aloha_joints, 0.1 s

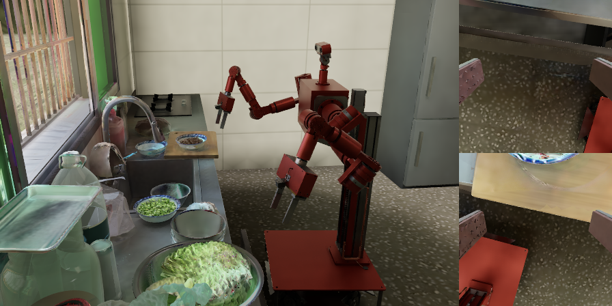R joints 166 -103 -74 -76 -23 134 -28, 551 -265 158, 25 7 -96, 27 -96 0, 94. L joints -47 -10 11 -93 -81 105 -6, 339 790 169, 34 9 -94, 26 -97 0, 94. Torso joints 588. Base. Head 0 12. Camera 504 1930 784, 0 -94 -34, -100 0 0
[-0.823, -0.173, 0.200, -1.618, -1.411, 1.835, -0.097, 1.00, 2.895, -1.801, -1.296, -1.333, -0.395, 2.334, -0.482, 1.00, 0.588, 0.000, 0.000, 0.000, 0.000, 0.202]

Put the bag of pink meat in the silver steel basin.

[-0.823, -0.172, 0.200, -1.618, -1.411, 1.835, -0.097, 1.00, 2.895, -1.802, -1.297, -1.333, -0.394, 2.335, -0.483, 1.00, 0.588, 0.008, -0.006, -0.006, 0.000, 0.202]
